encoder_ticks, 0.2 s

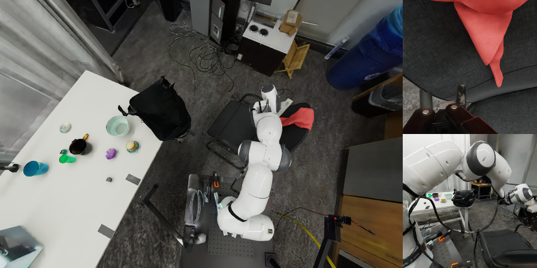R joints -5 57 -16 -71 -24 128 -47, 703 -317 46, -9 -54 -84, -76 58 -29, 71. Camera 204 218 1089, 27 3 -96, 9 -100 0
1992,2697,1864,1235,1772,3503,1517,71

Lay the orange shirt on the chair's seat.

1985,2711,1856,1249,1764,3487,1500,72
